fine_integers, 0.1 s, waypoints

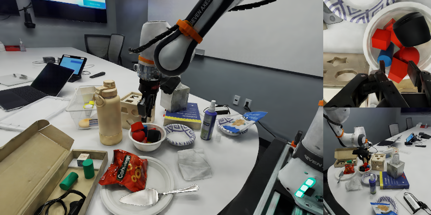R 517 191 121, 7 1 -100, -47 88 -3, 40. Camera 75 565 446, 63 -65 -43, -70 -71 6
51671,19087,12095,-7360,29771,-118,3976

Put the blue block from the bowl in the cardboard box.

51331,17953,12398,-7261,29984,163,3958
